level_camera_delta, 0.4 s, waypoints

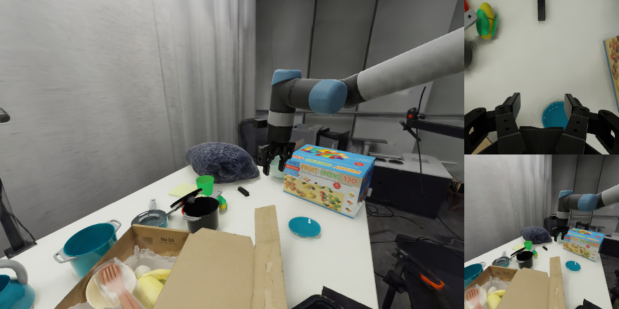R 135 258 581, -5 100 8, 88 1 47, 54. Camera 444, -1 33 94, 100 2 0

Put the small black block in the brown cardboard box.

R425575617503494501495
